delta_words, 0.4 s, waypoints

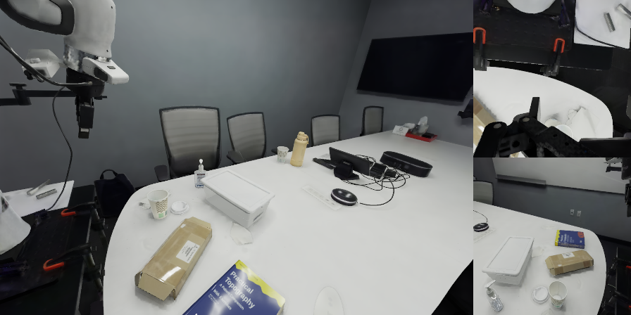R -424 183 519, -36 93 4, -57 -25 79, 88. Camera 648, 3 42 91, 100 -6 0

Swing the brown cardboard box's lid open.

R right 17 down 23 near 29 tipnear 11 cw 2 tipright 2
